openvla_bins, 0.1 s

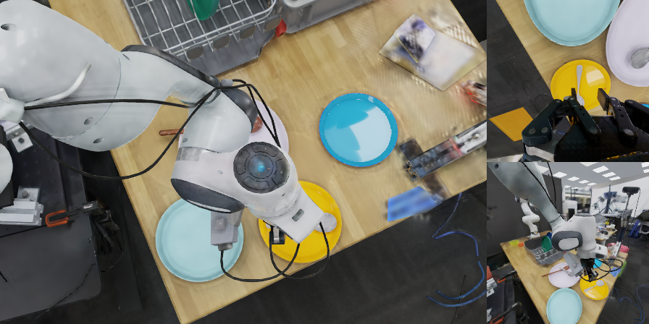R 68 101 966, 14 28 95, -3 -96 28, 43. Camera 1073, 0 -29 -96

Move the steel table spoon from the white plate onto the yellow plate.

128 128 128 128 128 128 126
